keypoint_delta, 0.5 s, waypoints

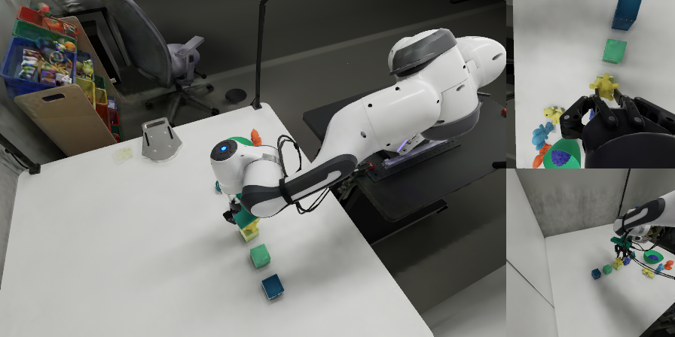R -19 777 355, 15 99 -5, -82 10 -57, 41. Camera 894, 0 81 59, 100 0 0

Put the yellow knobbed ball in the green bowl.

R495500500467504478533496523
